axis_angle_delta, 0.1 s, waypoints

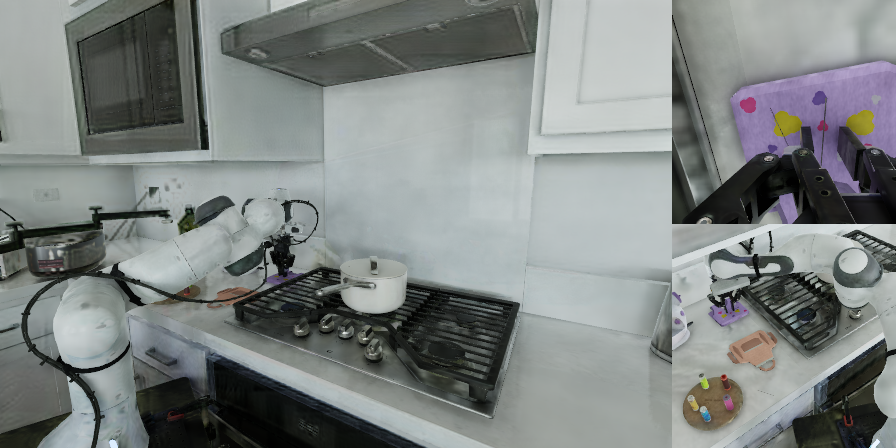R 440 -611 33, 0 0 -100, 97 25 0, 23. Camera -811 -56 465, 82 -54 -17, -55 -84 -1

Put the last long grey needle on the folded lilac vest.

position: -0.2 1.4 2.0; rotation: -0.48 -0.44 -0.76 0.4; gripper: 2.2
